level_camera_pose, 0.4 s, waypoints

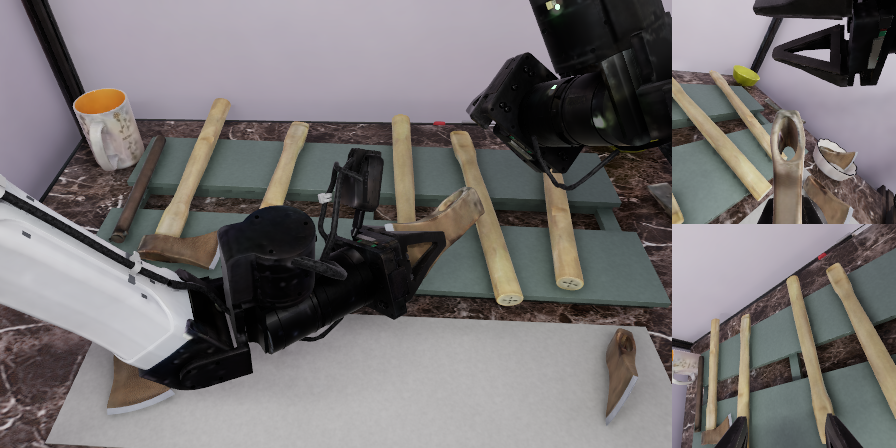R 168 297 460, -22 57 79, 79 58 -19, 49. L 91 368 349, 83 6 55, 50 -50 -71, 14. Camera 562, -1 70 71, 100 1 0
R542574365478557579579558481049 L523592337583506555550450429014

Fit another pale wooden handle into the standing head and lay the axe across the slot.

R549598390493569572598518493048 L523594333597511521523477405000
